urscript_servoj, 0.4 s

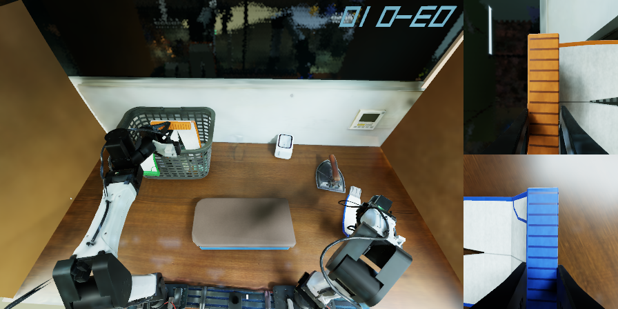R joints -47 89 53 -43 21 72, 157 -506 73, -14 -38 -91, -87 49 -8, 27. L joints 8 81 72 5 35 91, 452 214 402, 89 -46 -5, -6 0 -100, 27. Camera -63 -19 862, 65 2 -76, 1 -100 -2
servoj([-0.8253, 1.5588, 0.9240, -0.7581, 0.3722, 1.2621]) # right
rq_move(189) # right
servoj([0.1343, 1.4103, 1.2565, 0.0942, 0.6174, 1.5851]) # left
rq_move(191) # left

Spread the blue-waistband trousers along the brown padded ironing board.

servoj([-0.8440, 1.3713, 1.0622, -0.8173, 0.2830, 1.2367]) # right
rq_move(255) # right
servoj([0.1672, 1.2830, 1.0478, 0.1872, 0.6530, 1.5874]) # left
rq_move(255) # left
